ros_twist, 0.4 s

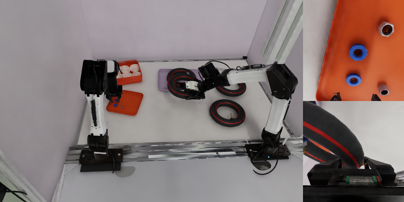R 300 -46 117, 27 63 -72, -93 -3 -37, 43. L 343 358 43, -2 0 -100, 5 -100 0, 32. Camera -560 187 939, 71 -3 -71, -4 -100 0

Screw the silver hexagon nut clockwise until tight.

right_twist: {linear: {x: 0.261, y: -0.002, z: 0.033}, angular: {x: 0.01, y: 0.00, z: -0.21}}
right_gripper: {position: 0.032}
left_twist: {linear: {x: 0.000, y: 0.000, z: 0.000}, angular: {x: 0.00, y: 0.00, z: 0.00}}
left_gripper: {position: 0.033}
